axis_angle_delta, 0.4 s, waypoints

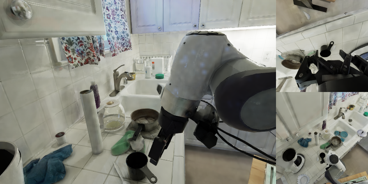R 357 257 134, 26 6 -96, -18 98 2, 83. Camera 160 547 469, 64 -68 -36, -74 -67 -6

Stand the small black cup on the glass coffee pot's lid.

position: 4.2 1.2 -6.0; rotation: 0.00 -0.96 -0.27 9.1
